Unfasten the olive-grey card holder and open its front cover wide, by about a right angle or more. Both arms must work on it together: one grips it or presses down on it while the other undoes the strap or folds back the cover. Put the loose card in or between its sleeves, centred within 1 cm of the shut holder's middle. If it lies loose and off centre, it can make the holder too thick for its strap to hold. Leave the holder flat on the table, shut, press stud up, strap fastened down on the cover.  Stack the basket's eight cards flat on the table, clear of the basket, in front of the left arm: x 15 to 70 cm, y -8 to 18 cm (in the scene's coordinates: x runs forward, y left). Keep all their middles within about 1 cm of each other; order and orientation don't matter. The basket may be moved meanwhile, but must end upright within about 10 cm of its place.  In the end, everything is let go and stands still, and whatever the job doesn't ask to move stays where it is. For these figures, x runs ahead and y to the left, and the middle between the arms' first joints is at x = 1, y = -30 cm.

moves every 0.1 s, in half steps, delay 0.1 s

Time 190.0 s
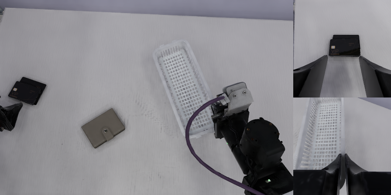C567 R546659316475534591595489530008 L405675326531526591595500468069

R528582470483504515493 L502504498
R511590475488500509493
R499586482494498508493
R497558490500500508493
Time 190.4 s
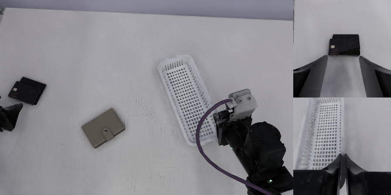C567 R550671313474542587595497530008 L405675326531527591595500468069

R500528494506502508493
R504518494506502506493
R505520490504502504493
R505518488
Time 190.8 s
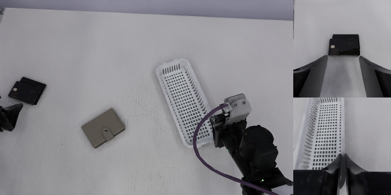C567 R549676314473540587595498530008 L405675326531527591595500468069

R505514486
R507512486498504504514
R507512486498504504511
R507512486498504504509
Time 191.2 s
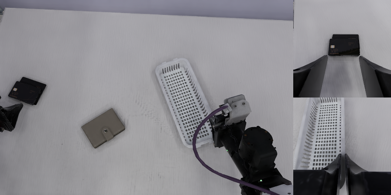C567 R549676314473539588595498530019 L405675326531527591595500468069

R507516484
R507516484
R505512490
R504504496498502500518
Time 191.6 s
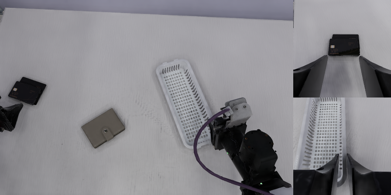C567 R549678312473539588596500530018 L405675326531527591595499468069

R504502500500500500518
R502502500500500498513
hold
hold
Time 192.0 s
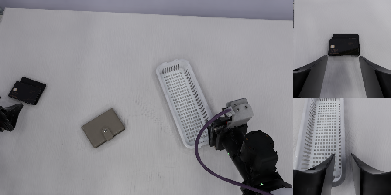C567 R550678312473539588596500529036 L405675326531527591595499468069

hold
R501476488
R505452478
R508430468
R510422459
